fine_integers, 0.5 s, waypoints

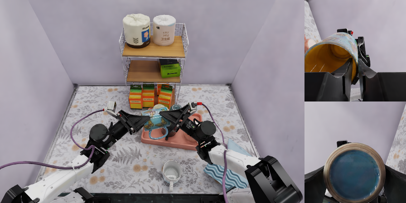R 302 -30 277, 60 78 19, 24 6 -97, 86. L 273 37 311, 67 -73 16, -30 -7 95, 12. Camera -97 12 862, 64 0 -77, 0 -100 0
30210,-2965,27687,-13650,3444,-6771,8564,27296,3673,31057,14225,3480,8311,1163

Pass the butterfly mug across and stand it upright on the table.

30231,-2911,27674,-13671,3424,-6785,4483,27379,3704,31414,14076,3479,8441,57
